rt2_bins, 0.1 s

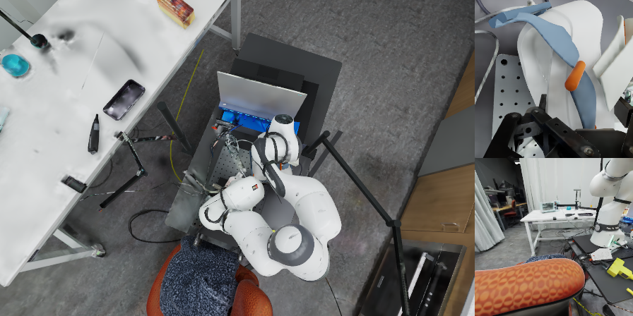R -104 -215 84, -9 39 -92, -15 90 40, 81. Camera -43 61 1273, 9 -23 -97, -94 -34 0

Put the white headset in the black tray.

0 139 120 142 128 128 118 137
